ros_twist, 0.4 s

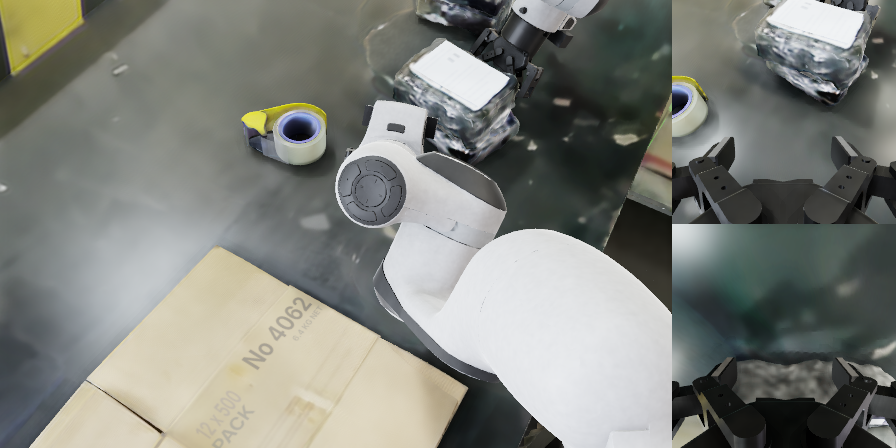R 511 -667 28, 20 43 -88, -90 43 0, 85. L 531 -334 153, 20 -68 -71, -96 -28 0, 85. Camera 305 221 876, 29 -48 -83, -86 -52 0

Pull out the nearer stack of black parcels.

right_twist: {linear: {x: 0.063, y: 0.084, z: -0.001}, angular: {x: 0.00, y: 0.01, z: 0.37}}
right_gripper: {position: 0.085}
left_twist: {linear: {x: 0.000, y: 0.000, z: 0.000}, angular: {x: 0.00, y: 0.00, z: 0.00}}
left_gripper: {position: 0.085}
